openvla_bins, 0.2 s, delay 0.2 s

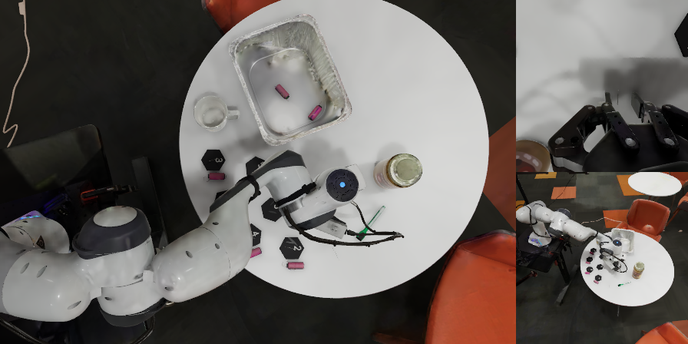R 174 59 1189, 0 10 100, -93 -37 4, 37. Camera 1207, 0 -9 -100

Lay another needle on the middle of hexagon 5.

128 128 131 128 128 127 106
